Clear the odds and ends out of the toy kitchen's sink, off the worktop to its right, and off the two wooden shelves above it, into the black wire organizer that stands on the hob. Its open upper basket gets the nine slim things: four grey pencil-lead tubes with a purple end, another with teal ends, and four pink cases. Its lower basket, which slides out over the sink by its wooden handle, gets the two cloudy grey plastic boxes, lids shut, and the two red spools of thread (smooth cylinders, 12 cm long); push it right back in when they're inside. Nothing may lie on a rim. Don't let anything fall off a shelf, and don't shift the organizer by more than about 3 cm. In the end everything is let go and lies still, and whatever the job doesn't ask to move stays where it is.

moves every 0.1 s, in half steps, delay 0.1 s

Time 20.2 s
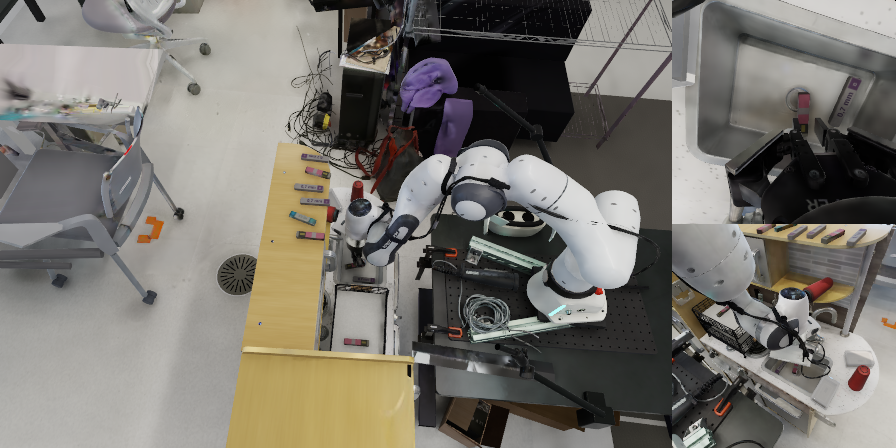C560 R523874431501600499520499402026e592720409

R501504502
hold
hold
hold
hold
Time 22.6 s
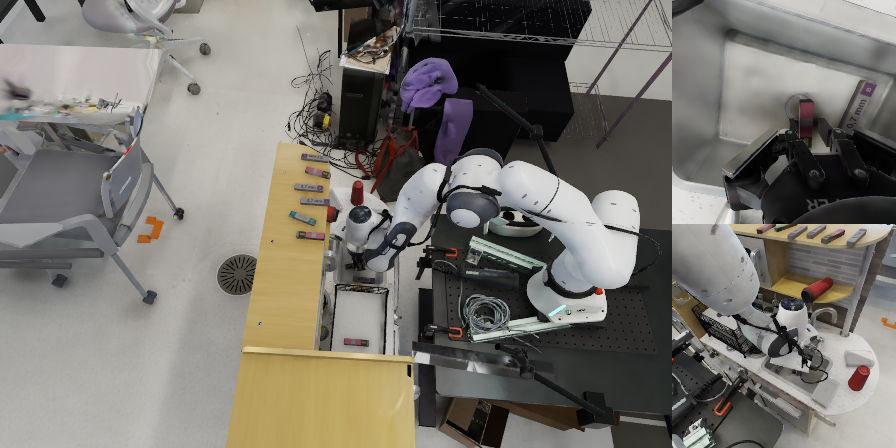C560 R524883431501600499519499402036e591728408

R497504499
hold
hold
hold
hold
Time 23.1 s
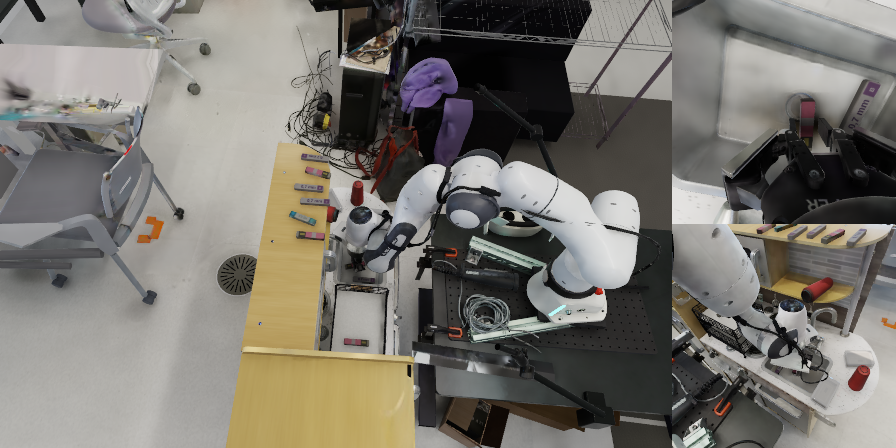C560 R524883431500600500520500402036e591728408

hold
R500500500500500500464
R500500500500500500464
R500500500500500500468
R500500500500500500478
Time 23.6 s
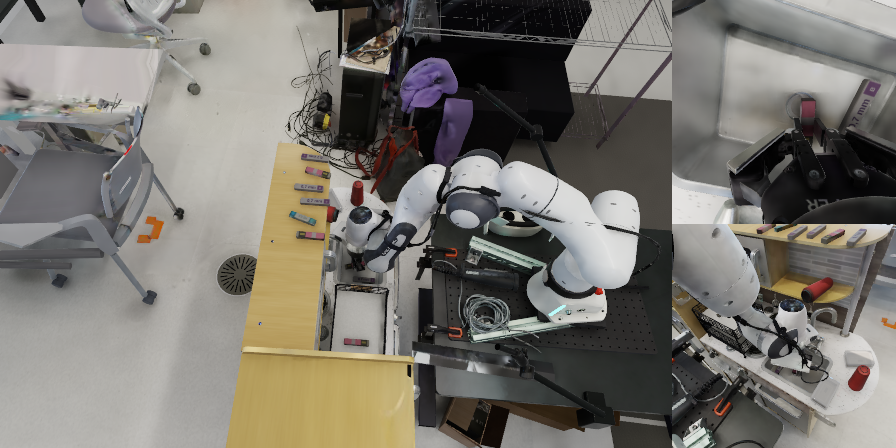C560 R524883431500600500520500402020e591728408

R500500500500500500484
R500500500500500500484
R500500500500500500484
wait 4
R502480499
R504460498
R523424492
R546390484
R579360469498504496490
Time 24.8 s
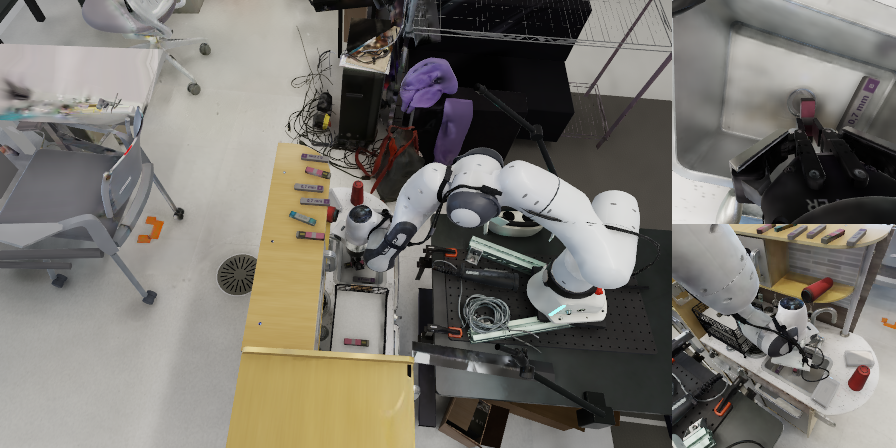C560 R523880431498600500521501402017e592725408

R603338460495508496490
R607324442495512496490
R604316427493516495490
R585314410493518495490
R571314400493520495490
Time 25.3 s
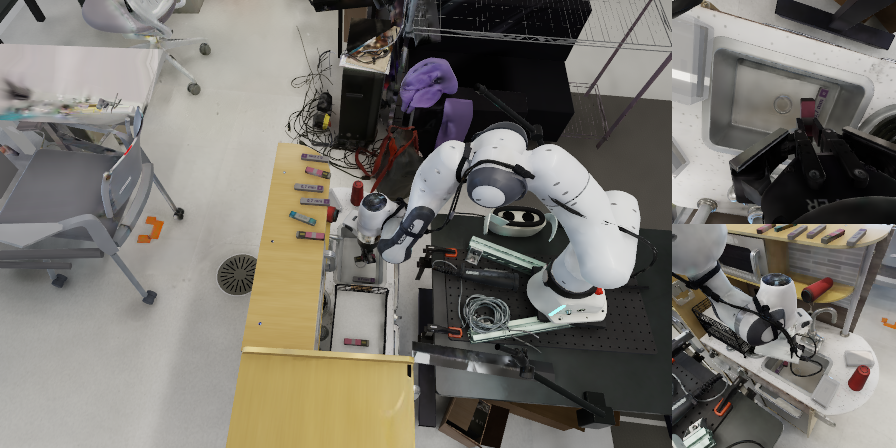C560 R531859426499600499519499402017e597703407

R556322390493522495490
R546328384492522493490
R536344369493522492490
R529360361493522492490
R524386348493524492490
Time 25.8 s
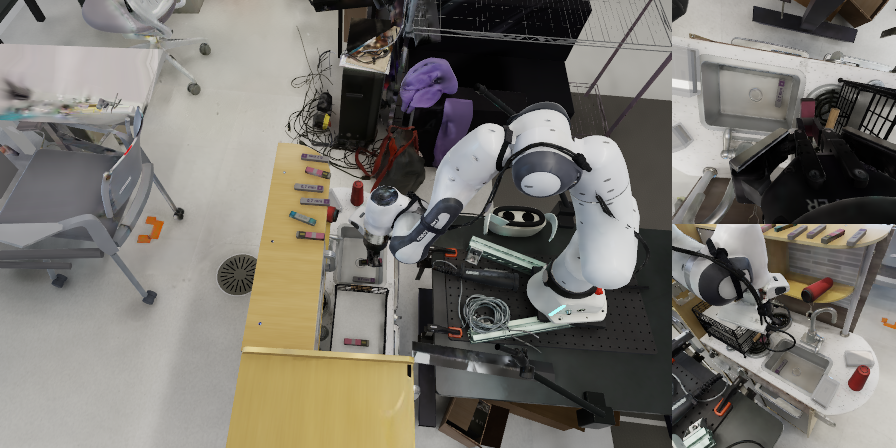C560 R533828406497600495508495400017e611678396

R519406339493524492490
R512438334492524493490
R506460331493524495490
R493496340494520494490
R479524349496518493490
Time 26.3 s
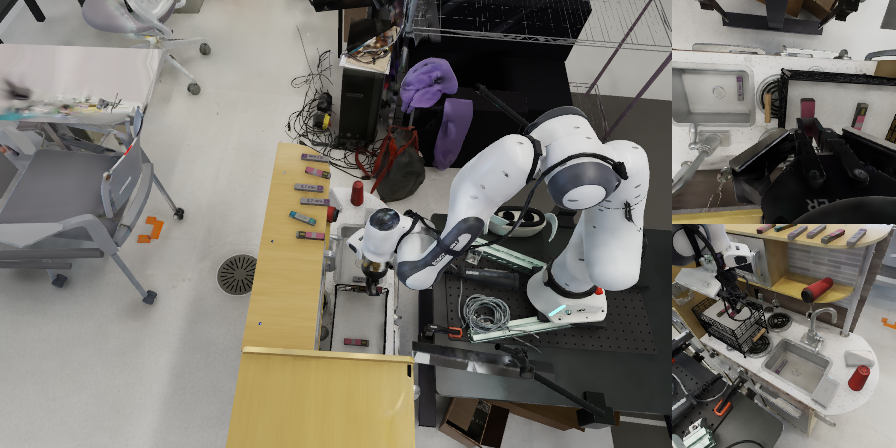C560 R530815375497600491498491400017e616670384

R463552374496514493490
R451576397497512495490
R454590432499510494490
R458594457500508496490
R473582483502506499490
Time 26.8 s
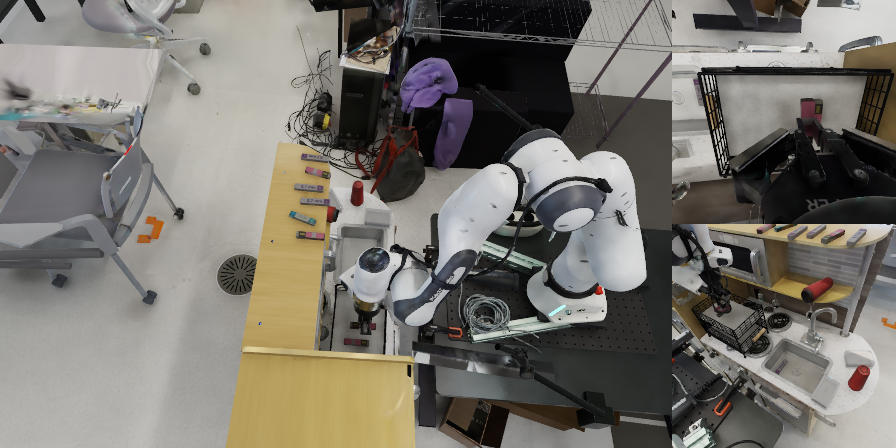C560 R526821353498599488493488401017e609676376

R481566499504506498490
R491540505504504500490
R494518506504504500490
R496504505
hold
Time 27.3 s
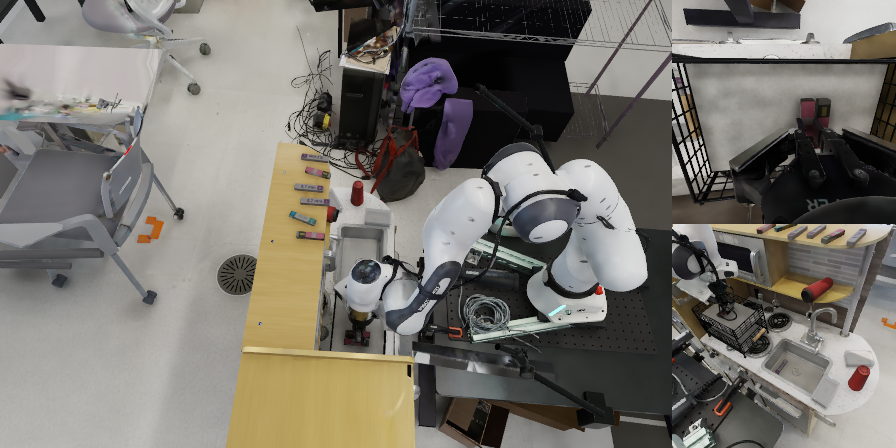C560 R522833350499599488492488401017e601685376

hold
R504502503504504498490
R504502503
hold
hold
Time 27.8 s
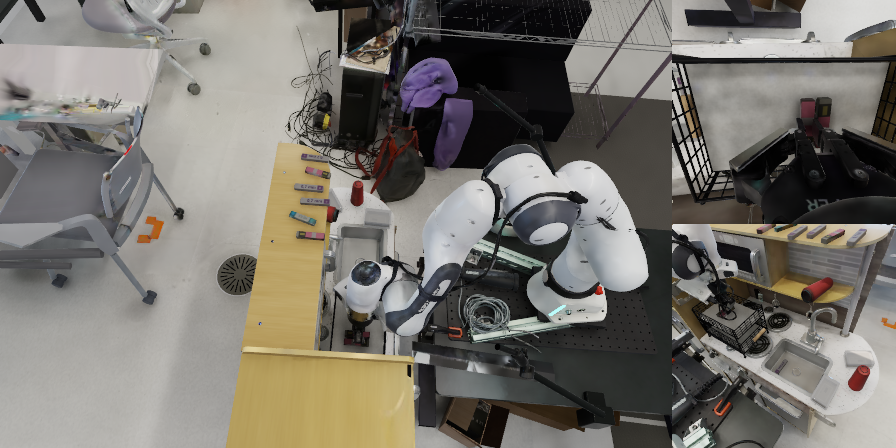C560 R522833350499599489491489401017e601685375

hold
hold
hold
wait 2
R502498499500500500514
R502496499500500500510
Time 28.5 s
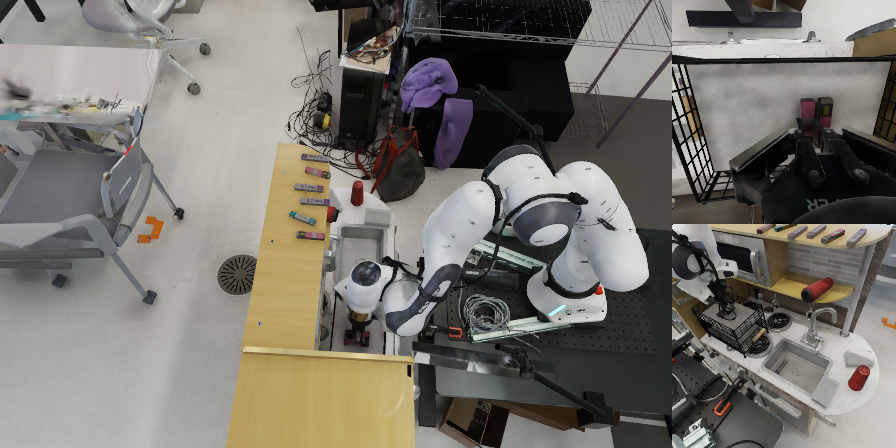C560 R522834351499599489491489401017e601685374

R503484501500500500510
R502470504
R516442516
R530416529
R552402565
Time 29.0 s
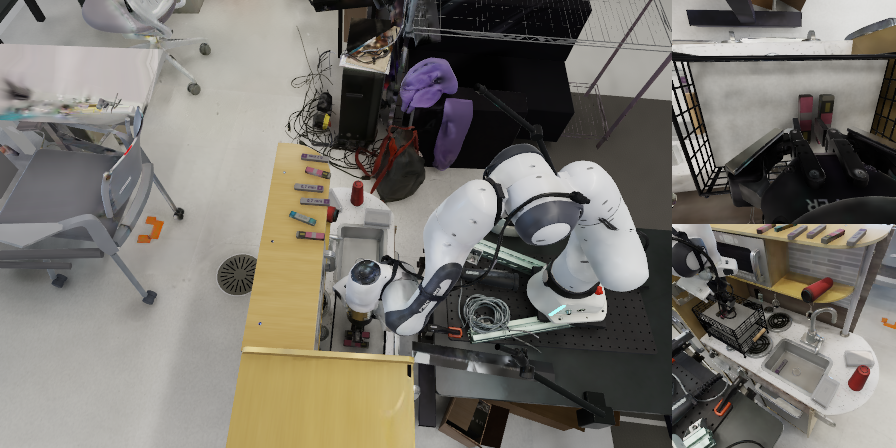C560 R521831351498599490491490401026e602683375

R571396596
R575414630495498498500
R571432651492498498500
R560462661490498499500
R550486662489496501500
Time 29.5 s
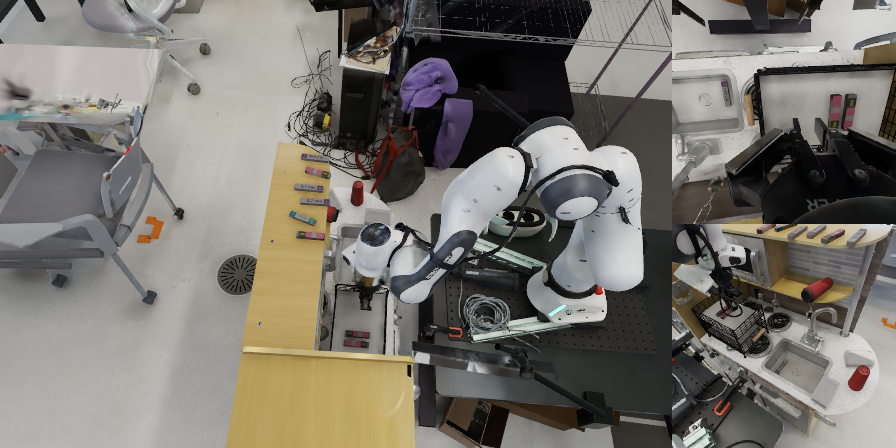C560 R528817372499599490488490401026e613673382

R540516653489496501500
R531538645489496501500
R520568628489496501500
R509594616488496502500
R494626597489496504500
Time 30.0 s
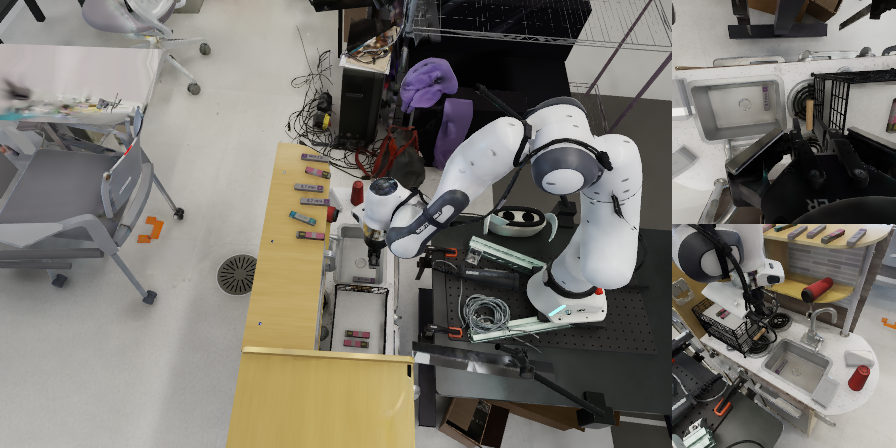C560 R535821404500599486487486402026e615674396

R482650580489496506500
R474670557490496508500
R471682539490498508500
R469676526492498507500
R468666520493498508500
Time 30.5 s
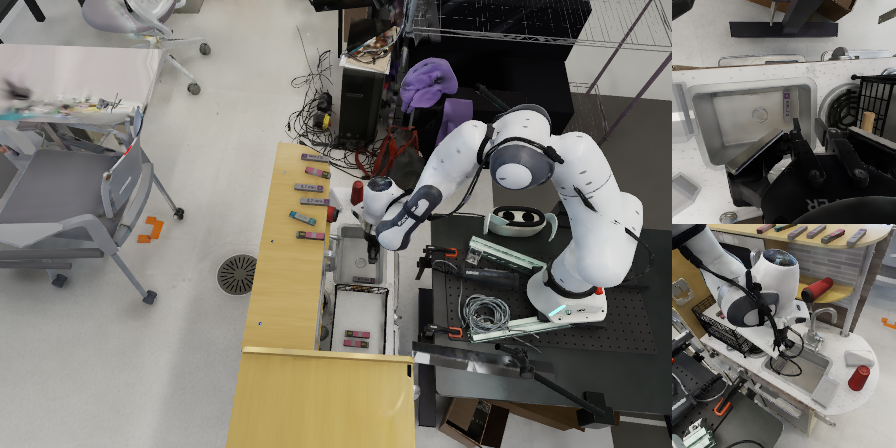C560 R536844417501598482488482402026e605689408

R469642515496498509500
R471620514498498508500
R474590510499498507500
R475568509500498509500
R480540509500498509500
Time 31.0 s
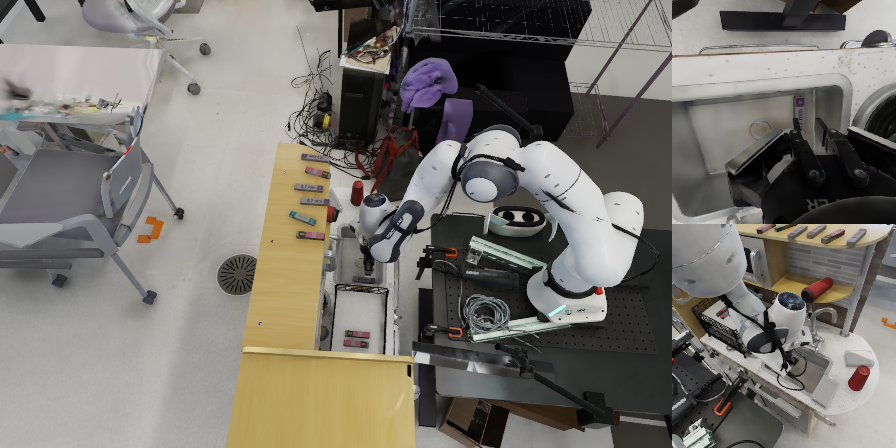C560 R534870418501598479487479403026e597711414

R483522507502496508500
R487510505501496506500
R487504505501496506500
R490504503501496506500
R492506502501496506500
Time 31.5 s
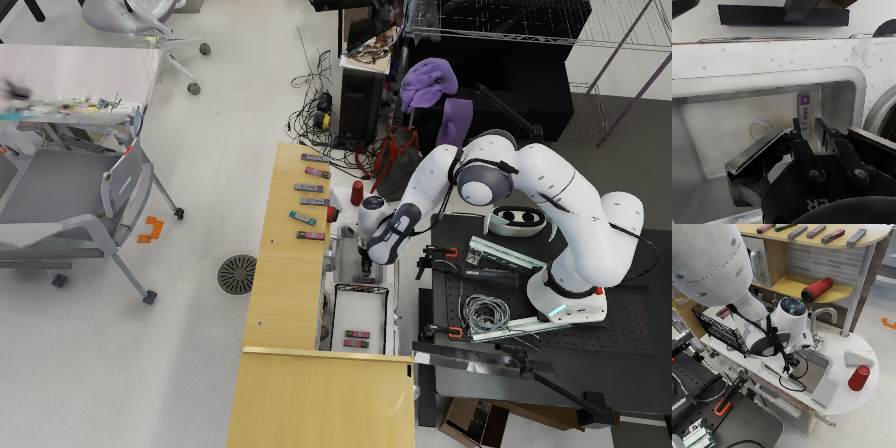C560 R533873419500598479488479403026e596716415

R494506501
R497506499
hold
hold
hold
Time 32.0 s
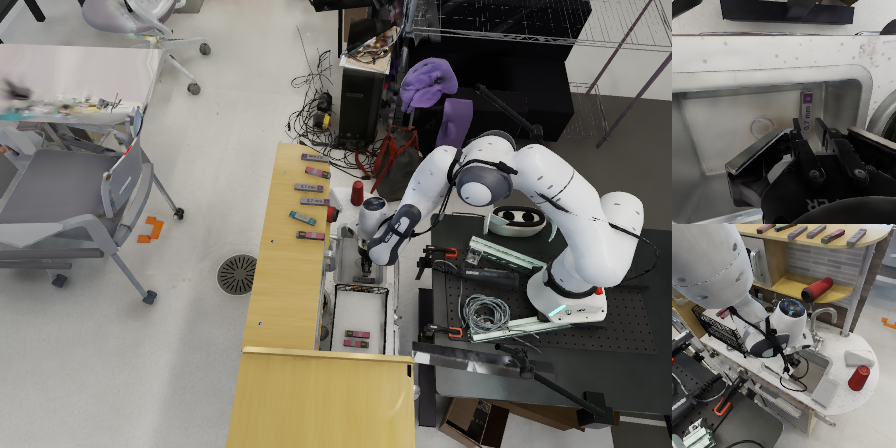C560 R532874419498598480490480403026e596716415

R499496498
R499496498
hold
hold
hold
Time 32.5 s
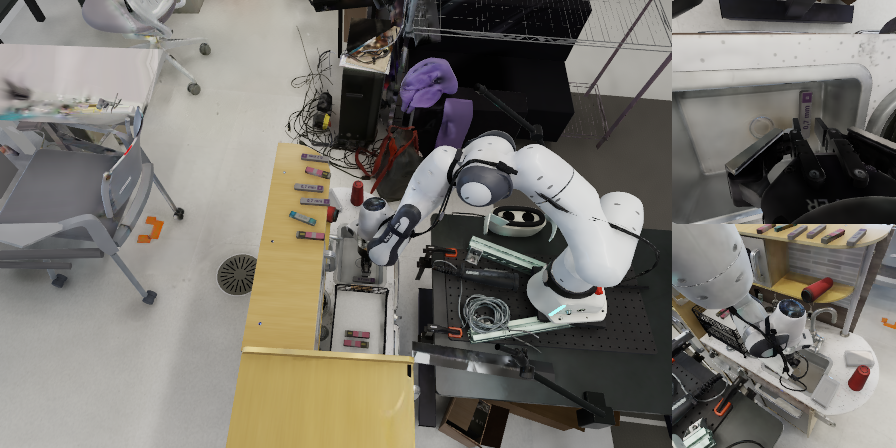C560 R532874419498598479490479403026e596717415

hold
hold
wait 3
R502510495
R500520488
R500536484
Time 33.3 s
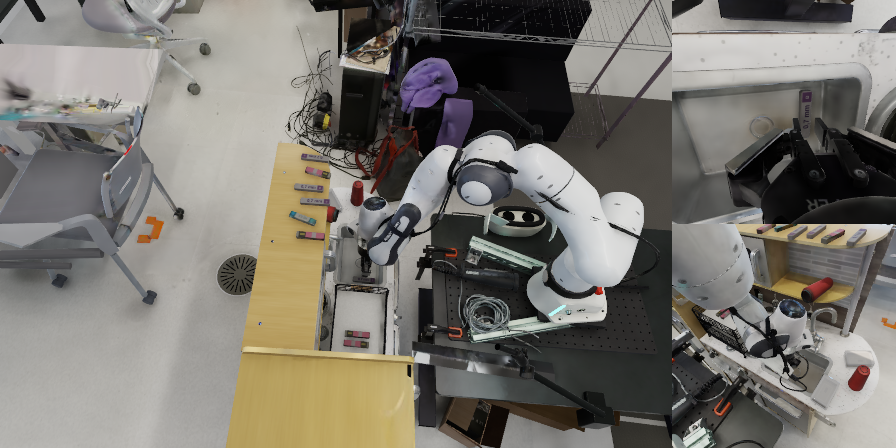C560 R532874419497598479490479403026e596717415

R499550482
R497552486
R493550492
R491536496
R488524500
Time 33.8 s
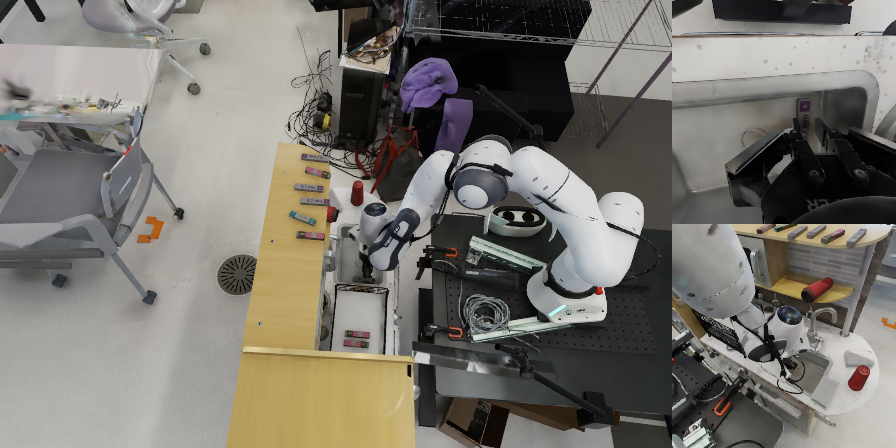C560 R533880416498597478489478403026e595721415

R489514501
R489510501
R492510502
R494510501
R496510500
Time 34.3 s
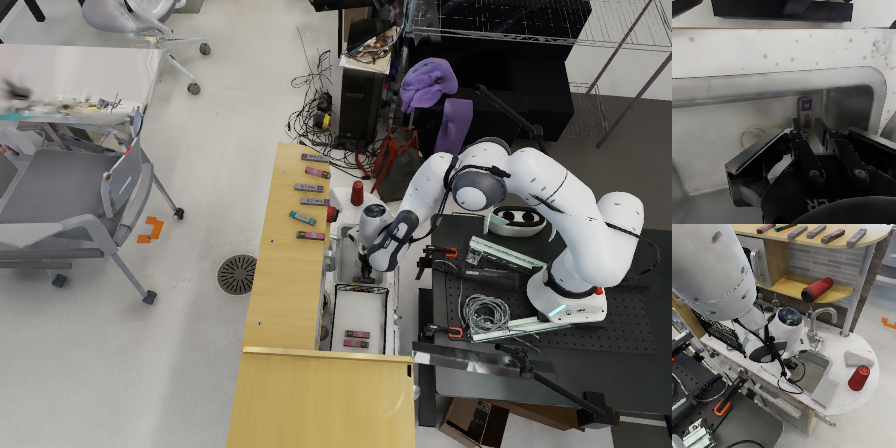C560 R532881416497598478489478403026e595723415

R498510501
R500506504
R501504506
R502500508
R503498505
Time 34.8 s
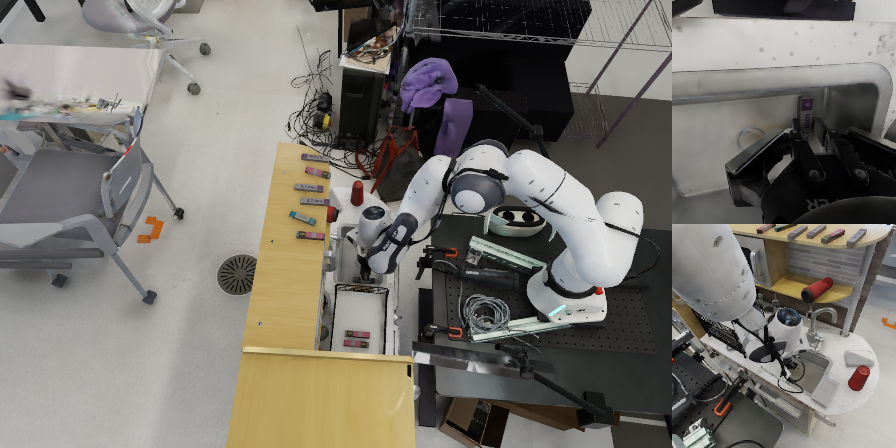C560 R532883416497598479490479403026e594724414

hold
hold
hold
hold
hold
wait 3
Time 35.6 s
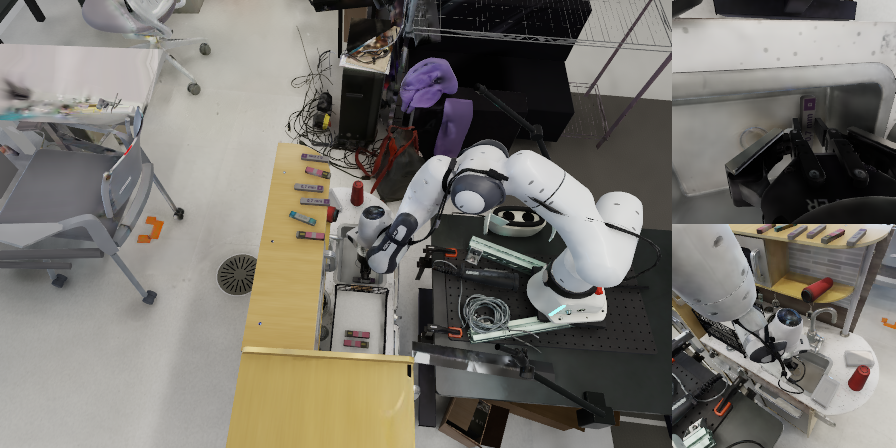C560 R532883416497598479490479403026e594724414

R502498499499500498474
R502498499499500498474
R502498499499500498477
R502498499500500500482
R502498499500500500482
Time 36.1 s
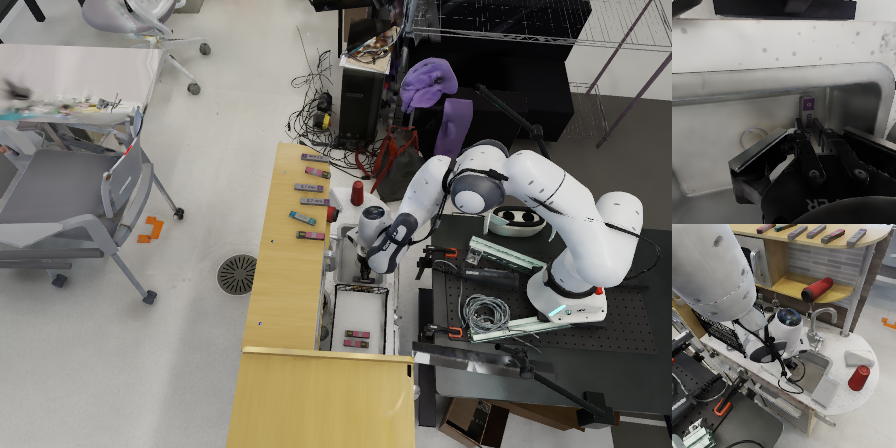C560 R532883416497598479489479403018e594724414

R502498499500500500482
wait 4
R501478502
R501460502
R496422497
R493390492
R492358477
R495336462
R506326444
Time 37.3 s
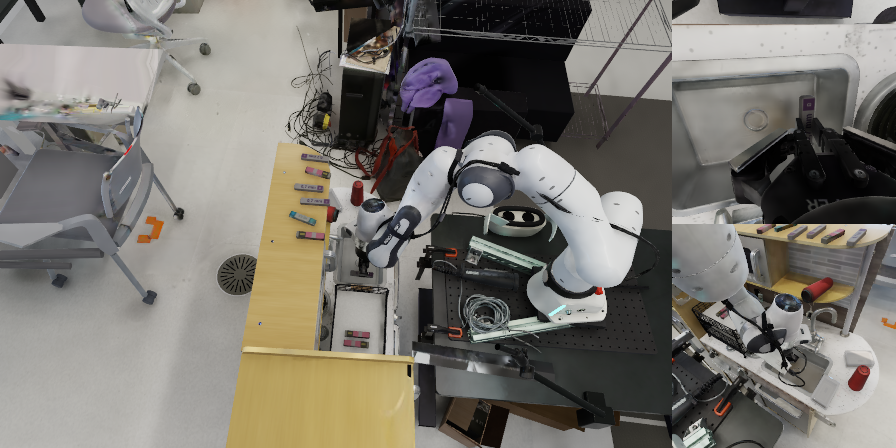C560 R529869416496598481489480403018e596712412

R516324434
R530328425
R538330420500500496490
R544336417
R543338413503498496490
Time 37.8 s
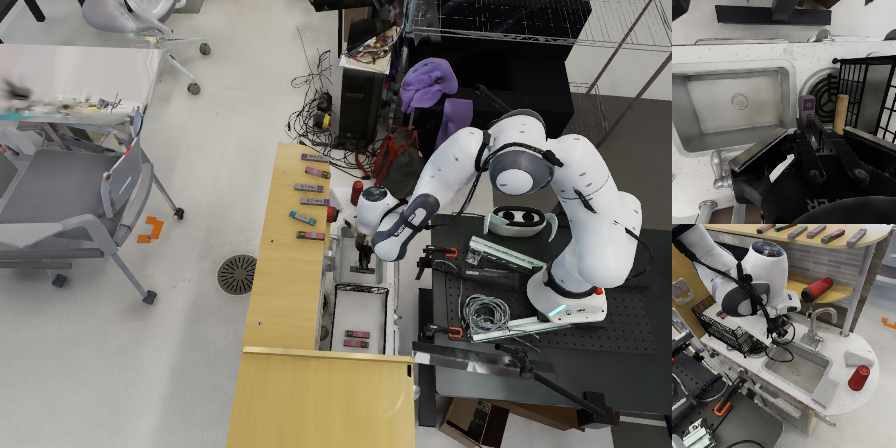C560 R528839405496598481489481402018e605688404

R536344403504498495490
R529350395
R512368380505500497490
R499384368
R480414358506498499490
